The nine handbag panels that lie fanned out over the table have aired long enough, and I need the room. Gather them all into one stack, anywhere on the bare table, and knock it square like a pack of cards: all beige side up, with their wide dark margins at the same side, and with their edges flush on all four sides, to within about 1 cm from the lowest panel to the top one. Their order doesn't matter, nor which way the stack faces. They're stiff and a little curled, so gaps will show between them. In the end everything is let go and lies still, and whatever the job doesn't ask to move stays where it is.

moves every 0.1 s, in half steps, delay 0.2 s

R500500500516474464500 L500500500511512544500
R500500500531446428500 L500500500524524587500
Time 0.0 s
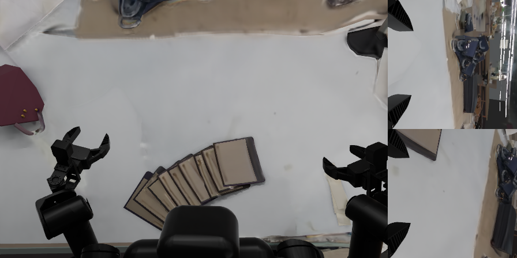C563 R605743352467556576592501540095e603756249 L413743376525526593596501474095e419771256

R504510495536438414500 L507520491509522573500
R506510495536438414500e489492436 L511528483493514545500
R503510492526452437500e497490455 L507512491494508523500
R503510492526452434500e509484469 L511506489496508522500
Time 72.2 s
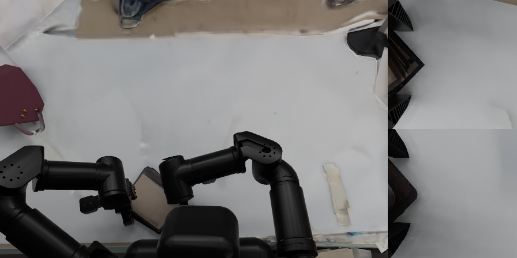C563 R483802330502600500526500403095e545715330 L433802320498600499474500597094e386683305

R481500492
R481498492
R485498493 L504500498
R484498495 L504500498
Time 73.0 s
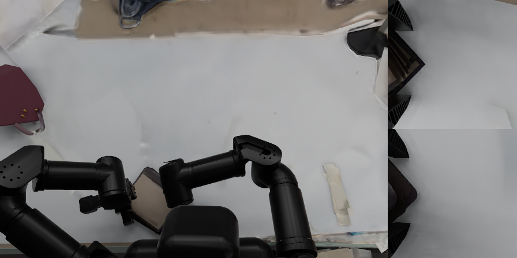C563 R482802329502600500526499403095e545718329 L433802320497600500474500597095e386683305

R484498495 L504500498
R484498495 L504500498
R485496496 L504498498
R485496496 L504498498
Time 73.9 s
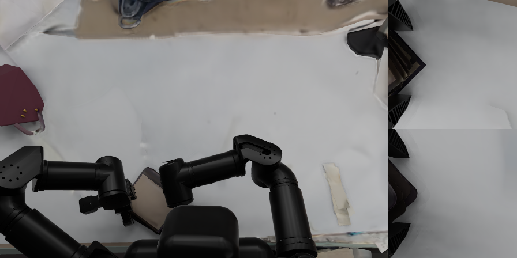C563 R482801329502600499526499403095e545716329 L433801319498600499474500597095e385683304

R493486502500498500488 L487488497502500501488
R496486502501498498488 L485488496500502503488
R499488504503498500488 L485490496500500503488
R500490503503500500488 L486490499502500501488
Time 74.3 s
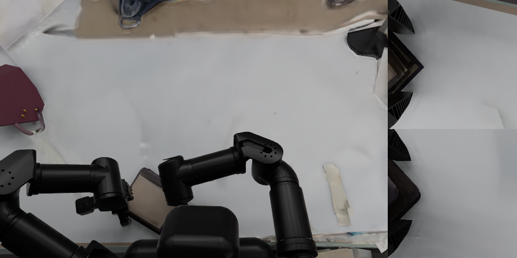C563 R482798330502600500526499403084e545713330 L431798318498600499475500597084e383682301

R502494501500500500488 L486492499500500500488
R502496501500498500488 L487494500499500502488
R502498501500498500488e499470504 L489498501500500503488
R501498498500498500488e496464505 L492498501500500503488
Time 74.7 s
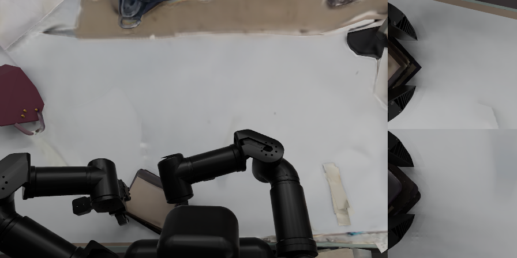C563 R483796331503600500526500404072e545710331 L430797317498600499475501597069e381681299

R502500501500498500488 L492498501502498501488
R501500498500498500488 L490498503502498501488
R501500496502498501488 L489498504500498503488
R501502496502498501488e496468502 L490498503499498502489
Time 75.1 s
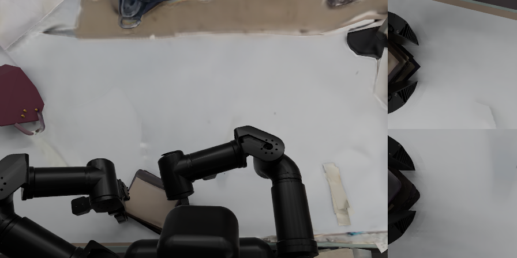C563 R484796331503600500527499404064e545705331 L429796318498600500474500597055e381681298

R501502493499498502488e496464502 L490500503499498502488
R501502496498498499488 L490500503500498503488
R499502494498496499488 L492500501500498503488
R498502493500496500488 L490502500500498503488
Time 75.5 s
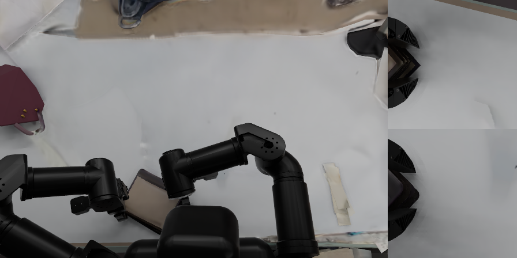C563 R485795331502600501528500404056e545701332 L429796318498600499473500596047e381681298

R497504495500498500488 L493502499499498502488
R495504494499498502488 L493502499499498502488
R495504494499498502488e497494500 L493502499499498502488
R495504494499498502494e497492500 L493502499499498502494
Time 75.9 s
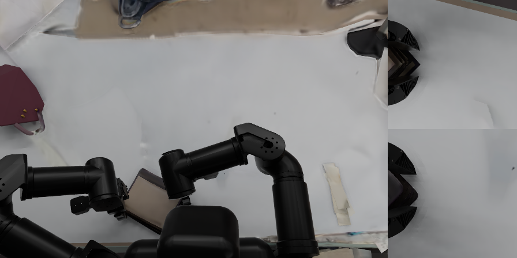C563 R485795331503600501528500404052e545700332 L428796318498600499473500596042e381681298

R495504494499498502494 L493502499502498501494
R493504492499498502494 L493502499502500501494
R493504492499500502504 L494502498499500502504
R493504492 L493502499
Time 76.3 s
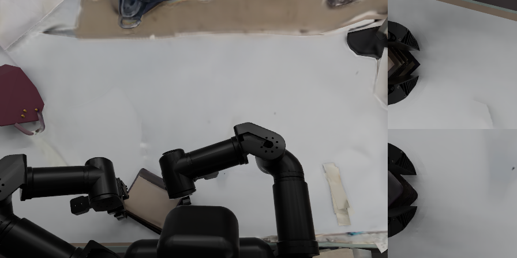C563 R485795331503600501529500404051e545700332 L428796318498600500472500596041e381681297

R493504492 L493502499
R492504494 L494502498
R492504494 L494504498
R493504492 L494504498
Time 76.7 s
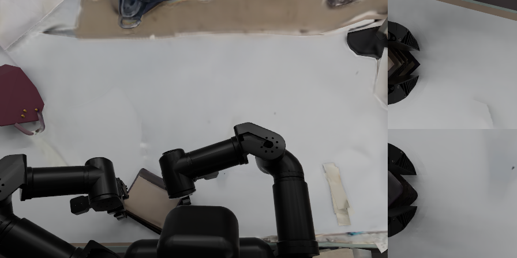C563 R485795331503600501528500404051e545700332 L428796318498600499473500596041e381681297

R493504492 L494502498
R498502496499498502514 L494502498499498502514
R501500498 L494502498
R504498501499498502496 L493500499500500503496
R505496504500500500491e500474500 L493498502502500501491
R506498502500500500491e498472499 L494498501500500500491
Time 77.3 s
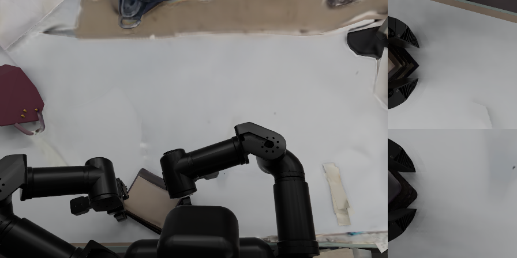C563 R486795331502600500529499404060e546699332 L428796318498600499472500596050e381681297

R506498505 L495498496
R507500501 L494498495
R507500501 L492498497
R504500498 L496498499
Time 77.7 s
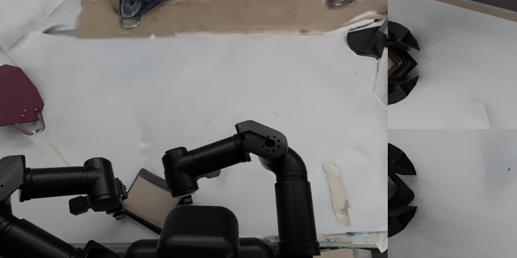C563 R487795332502600500529500404051e547695332 L427796318498600499472500596041e380681297

R504500498500500500489
R505500497500500500489e503486500 L497498500
R506500495499500502492e504486501
R507500498 L497500500
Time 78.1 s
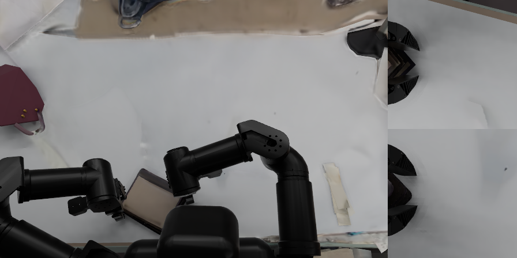C563 R488795331502600500528499404043e548695332 L426796317498600499472501596041e379681296

R508502496 L497500500501502498500
R505502497 L496500499
R502504497
R500506497 L500500500
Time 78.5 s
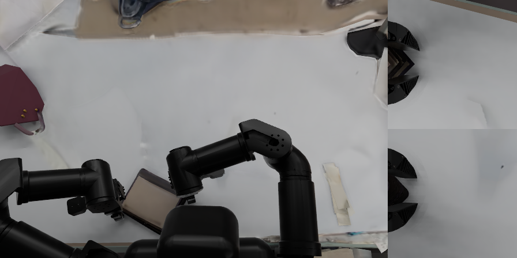C563 R490795332502600500529500404041e549694332 L426796317498600499473500596041e379681295

R500506497
R498504496
R497502498
R498502496
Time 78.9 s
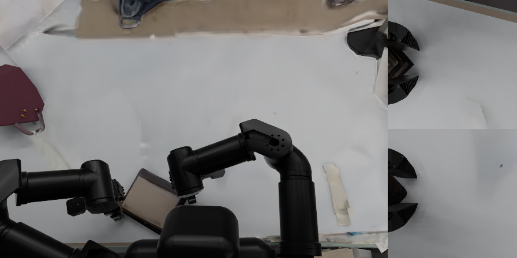C563 R490795332502600500529500404041e549694332 L426796317498600499473500596041e378681294

R498502496
R498502496
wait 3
R497502498 L502502501
R495504496 L502504501
R492504497 L503504502
R493502499 L503502502
R493500499 L504502501
R493500499 L504502501
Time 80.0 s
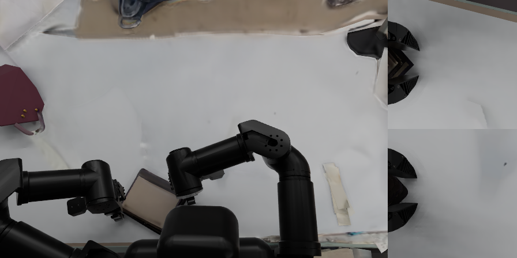C563 R489796331502600500529499404041e548695332 L426796317498600499473500596041e379681295

R492500501
R492500501
R493500499
R493500499
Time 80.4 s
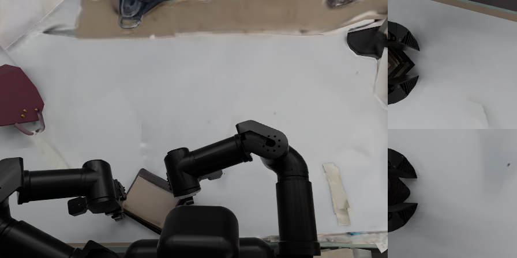C563 R487796331502600500529499404041e547695332 L426796317498600500473500596041e379681295

R490500500
R490500500
R488500499
R488500499
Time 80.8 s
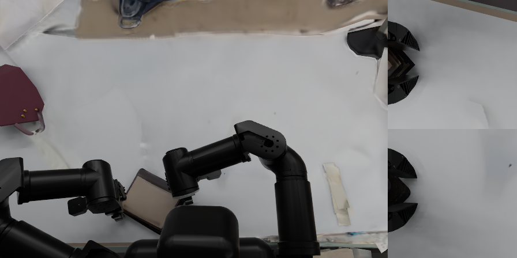C563 R487796331502600500528499404041e546695332 L426796317498600500473500596041e379681295

R488500499
R488500499
R486500499 L503502500
R486500499
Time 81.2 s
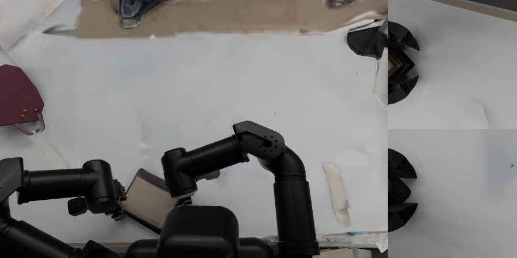C563 R486796331503600500528499404041e545696332 L426796317498600500473500596041e379681295

R484500500
R484500500
R484500500 L504502498
R484500500 L504502498
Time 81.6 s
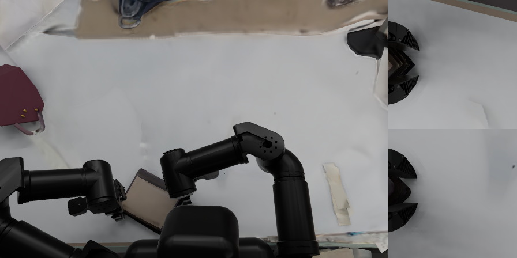C563 R485796331503600500528499404041e545699332 L426796317498600500473500596041e379681296

R484500500 L504502498
R486500499 L504502498
R487500500 L504502498
R487500500 L504502498
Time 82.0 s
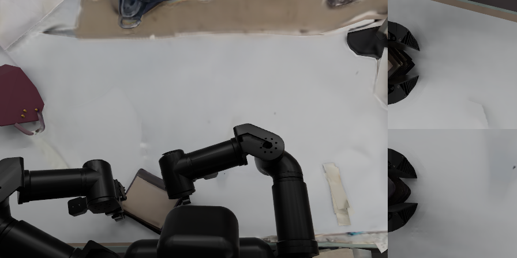C563 R485796331504600500528499404041e545702332 L426796317498600500473500596041e379681296

R487500500 L504502498
R487500500 L504502498
R487500500 L504502498
R487500500 L504502498
R487500500 L504502498
R487500500 L504502498
R487500500 L504502498
R487500500 L504502498
R487500500 L504502498
R487500497 L503502500
R487500495 L504502501
R487500495 L504502501
R486500492 L505502504
R486500489 L505502504
R487500487 L505502504
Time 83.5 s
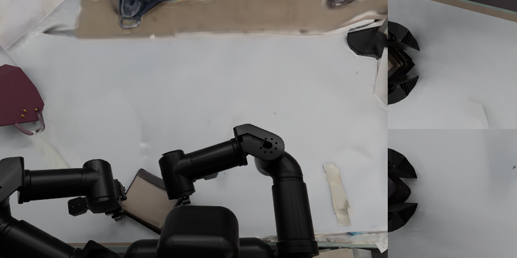C563 R485796331504600501528499404041e545702332 L426796317498600499473500596041e379681296

R488500486 L505502506
R490500484e497490500 L505502506
R491500485e497486500 L504502508
R489498491 L505502506
